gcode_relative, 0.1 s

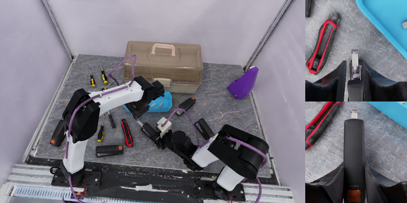R 218 -14 48, 60 73 -32, 77 -64 0, 29. L 296 78 90, 24 37 -90, 76 -64 -6, 23. Camera -127 -19 854, 55 3 -83, 7 -100 1

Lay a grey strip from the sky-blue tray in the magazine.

T1 G91 G1 X0.0 Y0.0 Z0.0 A0.0 B0.0 C0.0 S0.0
T2 G91 G1 X0.1 Y0.3 Z0.4 A0.0 B0.0 C0.0 S22.3
